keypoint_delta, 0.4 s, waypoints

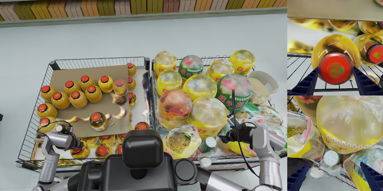R 470 1004 360, -28 84 47, 85 -1 53, 103. L -482 1162 312, -2 99 16, 99 0 16, 68. Camera 1408, -2 85 53, 100 2 0

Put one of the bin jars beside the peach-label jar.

L482418577459500497539499509
